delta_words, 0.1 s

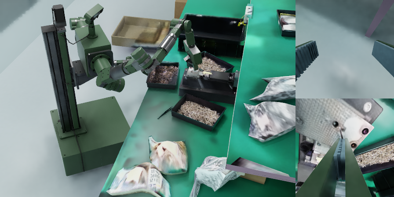R 269 1157 1713, 23 97 8, -27 -1 96, 1. L 48 1784 2558, 70 67 26, 34 0 -94, 86. Base. Head -45 30. Camera 1296, 0 63 78, 100 0 0

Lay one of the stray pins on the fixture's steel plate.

R right 1 near 1 tipaway 0 open 15 L right 0 B500500500 E500500
